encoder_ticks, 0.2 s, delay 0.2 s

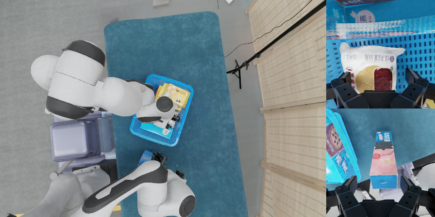R joints 10 -15 0 -144 19 106 -15, 320 -119 235, -40 24 -88, -47 -88 -2, 72. L joints -22 17 0 -150 -29 171 79, 415 106 18, 6 -11 -99, -88 46 -10, 85. Camera 387 51 1136, 0 9 -100, 100 -5 0
2164,1875,2051,409,2261,3256,1872,72,1796,2241,2049,341,1713,3993,2951,85

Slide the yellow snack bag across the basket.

2118,1685,2088,291,2360,3333,2281,60,1757,2229,2094,349,1758,3937,2900,85
